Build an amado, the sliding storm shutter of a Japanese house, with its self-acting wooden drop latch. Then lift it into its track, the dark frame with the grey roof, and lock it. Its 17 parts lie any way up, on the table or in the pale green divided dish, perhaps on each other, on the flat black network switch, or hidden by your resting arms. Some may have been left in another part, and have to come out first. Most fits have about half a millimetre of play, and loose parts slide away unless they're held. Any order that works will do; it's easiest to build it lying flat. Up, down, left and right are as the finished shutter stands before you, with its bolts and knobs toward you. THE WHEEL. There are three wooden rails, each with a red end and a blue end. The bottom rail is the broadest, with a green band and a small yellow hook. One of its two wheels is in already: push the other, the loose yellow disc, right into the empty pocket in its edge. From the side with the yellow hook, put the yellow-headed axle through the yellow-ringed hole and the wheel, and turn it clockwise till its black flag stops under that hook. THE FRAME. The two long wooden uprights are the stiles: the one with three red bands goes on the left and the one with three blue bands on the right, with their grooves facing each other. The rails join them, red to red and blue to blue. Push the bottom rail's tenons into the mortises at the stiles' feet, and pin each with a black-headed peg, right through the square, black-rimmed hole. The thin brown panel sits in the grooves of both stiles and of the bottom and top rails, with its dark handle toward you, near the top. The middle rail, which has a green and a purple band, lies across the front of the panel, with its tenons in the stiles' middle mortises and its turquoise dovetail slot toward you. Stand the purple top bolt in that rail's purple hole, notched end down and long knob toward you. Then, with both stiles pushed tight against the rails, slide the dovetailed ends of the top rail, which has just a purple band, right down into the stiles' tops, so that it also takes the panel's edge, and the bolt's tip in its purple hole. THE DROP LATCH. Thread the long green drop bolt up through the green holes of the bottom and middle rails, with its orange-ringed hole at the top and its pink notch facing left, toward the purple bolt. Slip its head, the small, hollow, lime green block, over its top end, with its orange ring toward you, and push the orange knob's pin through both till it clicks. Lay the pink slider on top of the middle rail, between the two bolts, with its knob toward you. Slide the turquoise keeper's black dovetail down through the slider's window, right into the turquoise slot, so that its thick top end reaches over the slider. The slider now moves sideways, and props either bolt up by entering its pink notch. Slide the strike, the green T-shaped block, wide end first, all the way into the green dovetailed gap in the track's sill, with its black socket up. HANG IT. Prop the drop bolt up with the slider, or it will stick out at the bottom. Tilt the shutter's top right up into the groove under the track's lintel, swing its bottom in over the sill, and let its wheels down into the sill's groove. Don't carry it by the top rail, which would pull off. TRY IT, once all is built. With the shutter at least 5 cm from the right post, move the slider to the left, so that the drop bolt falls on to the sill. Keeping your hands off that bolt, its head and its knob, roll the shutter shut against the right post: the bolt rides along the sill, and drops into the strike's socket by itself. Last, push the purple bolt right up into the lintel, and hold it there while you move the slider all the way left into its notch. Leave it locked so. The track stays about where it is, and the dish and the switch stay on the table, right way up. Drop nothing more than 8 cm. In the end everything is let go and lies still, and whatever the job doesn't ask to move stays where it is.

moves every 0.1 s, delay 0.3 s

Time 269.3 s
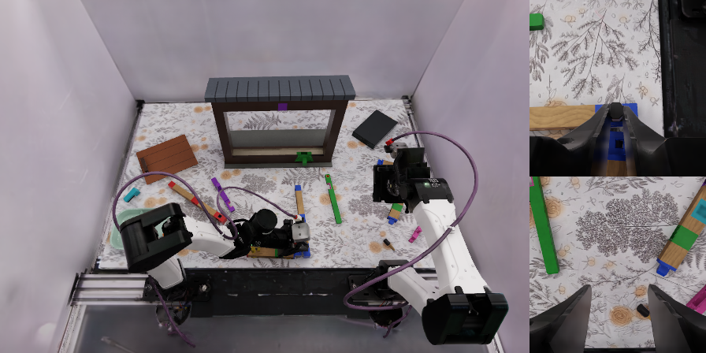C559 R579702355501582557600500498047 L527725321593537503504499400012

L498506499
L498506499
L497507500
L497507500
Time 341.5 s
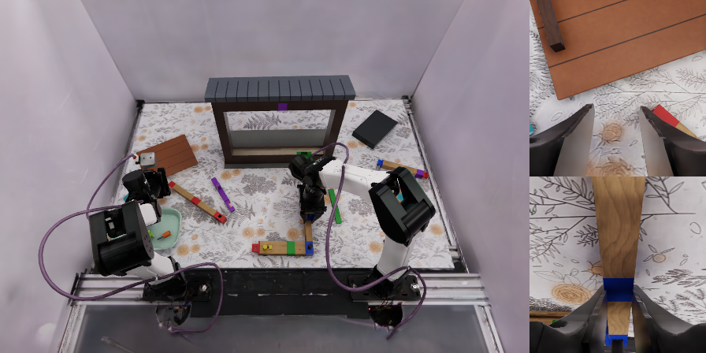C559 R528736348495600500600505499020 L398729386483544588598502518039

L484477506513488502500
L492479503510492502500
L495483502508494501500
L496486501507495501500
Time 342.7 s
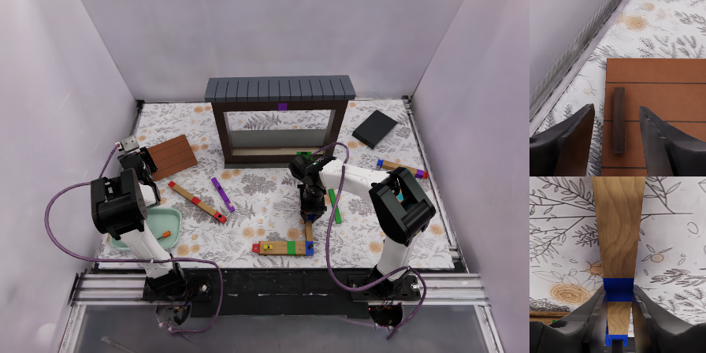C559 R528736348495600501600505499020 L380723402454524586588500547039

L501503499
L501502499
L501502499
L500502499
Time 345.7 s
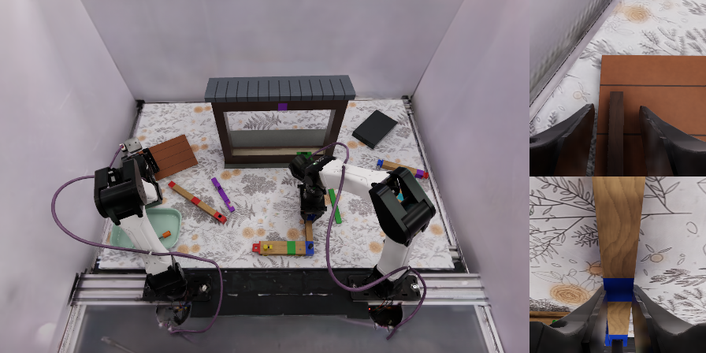C559 R528736348495600501600505499020 L378732407454525585588500547039

R502504499500500499490
R503506499
R504508498500500498490
R505508497
R505508497
R505508497
R505507497
R505507497
R505507497
R505507497
R504506497
R504506497499500497490
R504506497499500497490
R504506497499500497490 L500501500500500500461
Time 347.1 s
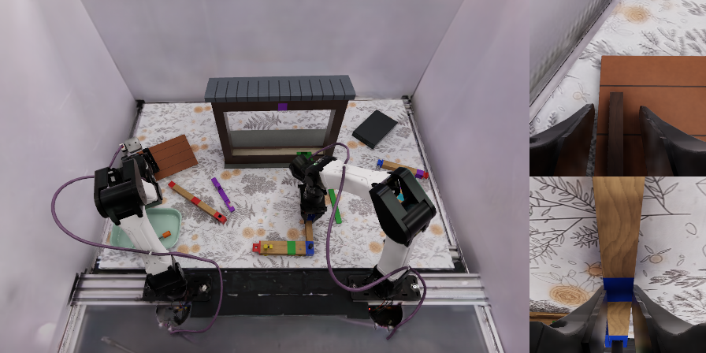C559 R528736348495600501600505499020 L378732407454525585588500547039

R504506497499500497490 L500501500500500500461
R505506497499500497490 L500501500500500500473
R505506497499500497490 L500501500500500500490
R505506497499500497490 L500501500500500500490
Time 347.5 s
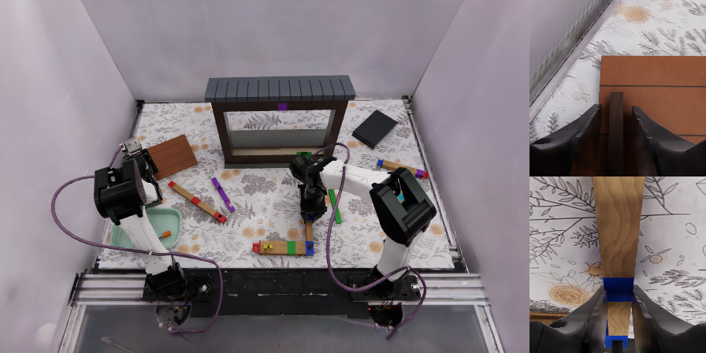C559 R528736348495600501600505499020 L378732407454525585588500547019

R505506497499500497490 L500501500500500500490
R505506497499500497490
R505506497499500497490
R505506497499500497490
R504506497499500497490
R504506497499500497490
R504506497499500497490
R505506497499500497490
R505506498499500497490
R505506497499500497490 L500491499
R505506497499500497490 L499481499
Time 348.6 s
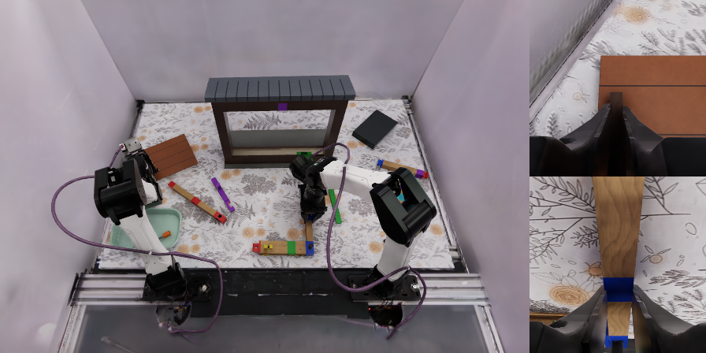C559 R528736348495600502600505499020 L378732407454525586588500547011

R504506497498500497490 L499472499
R505506497498500497490 L499463499
R505506497498500497490 L499455500502499501490
R504506497498500497490 L499452502503499502490
R504506497498500497490 L499463501503499502490
R504506497498500497490 L499476500
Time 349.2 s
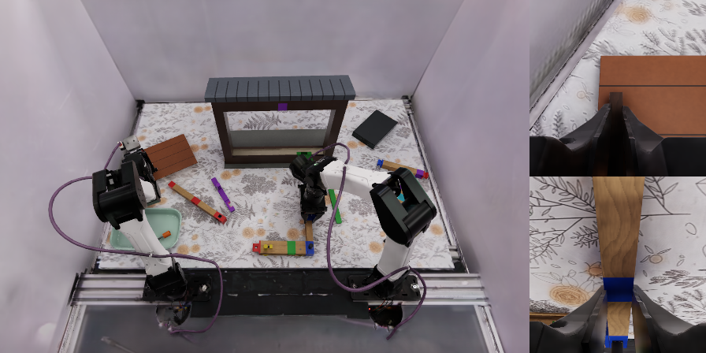C559 R529736348495600502600505499020 L378728406454527585588500547011

R504506497498500497490 L500485500
R504506497499500497490 L500488500
R504506497498500497490 L500486500
R504506497498500497490 L500484501
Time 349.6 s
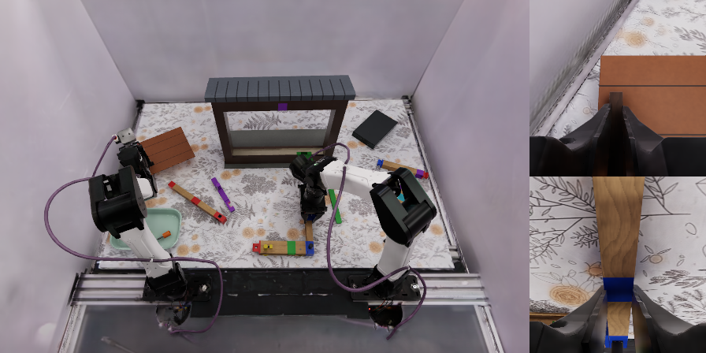C559 R529736348495600502600505499020 L377721407454525585588500547011

R504506497499500497490 L500484502
R504506497499500497490 L499485502503500501490
R504506497498500497490 L499490502
R505506497498500497490 L499496501
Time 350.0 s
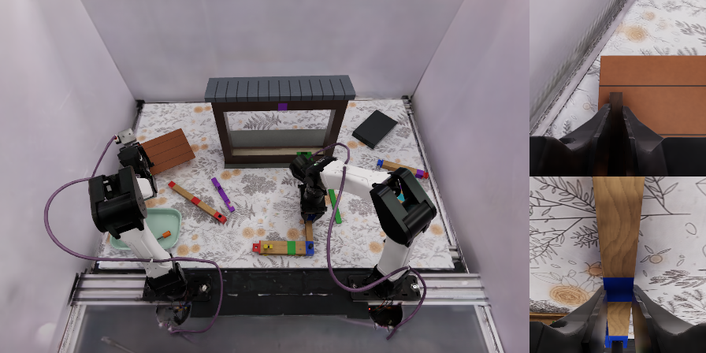C559 R529736348495600502600505499020 L378721406454527585588500547011

R505506497498500497490
R504506497499500497490 L501503499
R504506497498500497490 L501502500
R504506497498500497490
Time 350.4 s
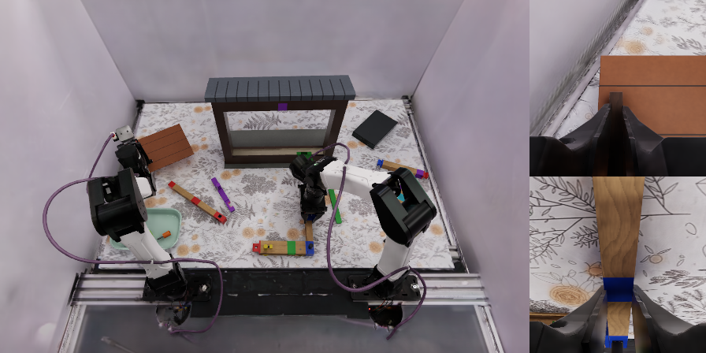C559 R529736348495600502600505499020 L377717407454524586588500548011

R504506497498500497490
R504506497498500497490 L508491493497515501490
R504506497498500497490 L517480486493530502490
R504506497498500497490 L529474481492542503490
R504506497498500497490 L541473478492548504490
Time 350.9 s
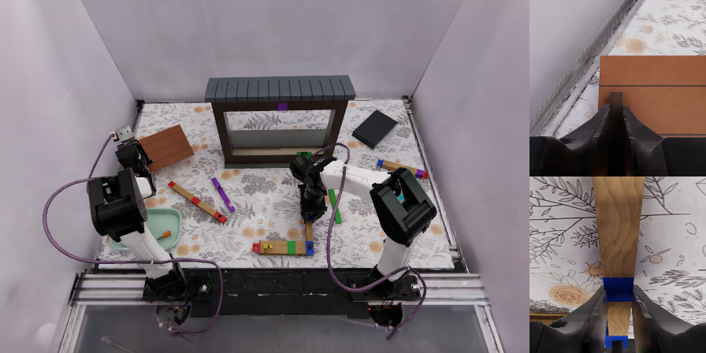C559 R529736348495600502600505499020 L377717407454524586588500547011

R504506497499500497490 L556487482491550503490
R504506497499500497490 L564502483489549501490
R504506497498500497490 L564510483489545499490
R505506497498500497490 L561510481490540499490
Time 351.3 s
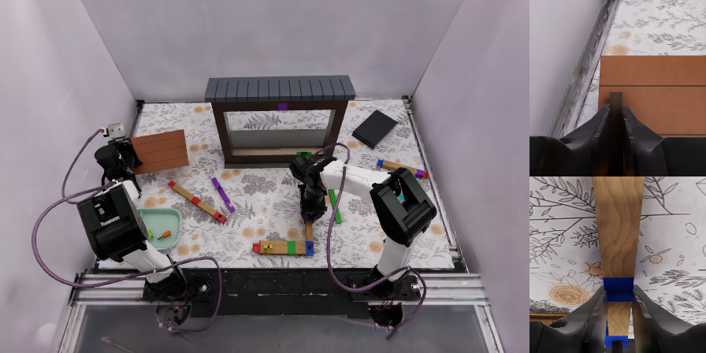C559 R529736348495600502600505499020 L381705402479525595598505520011

R505506497498500497490 L559507481492537499490
R504506497498500497490 L559505481494534498490
R504506497498500497490 L561505481495533498490
R504506497498500497490 L565507481495533497490
